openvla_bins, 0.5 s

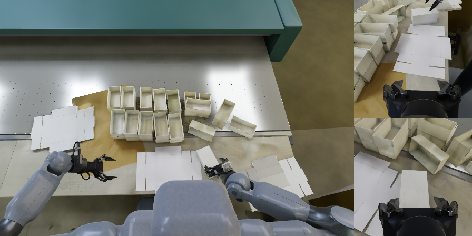R 191 239 1175, -20 -10 97, 90 -42 14, 87. L -313 259 1110, 64 23 73, 21 86 -46, 88. Camera 1242, 2 -47 -88

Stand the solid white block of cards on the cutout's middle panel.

126 129 135 130 127 130 255 128 128 128 128 128 128 255
